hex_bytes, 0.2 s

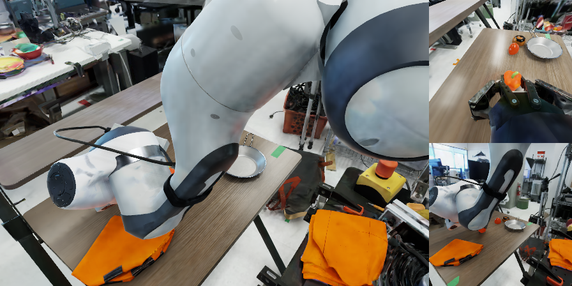R -124 547 548, 32 64 70, 91 0 -41, 44. Camera 586, 0 62 78, 100 0 0

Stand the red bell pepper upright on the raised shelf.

8557E27C58267FE7E6F3B
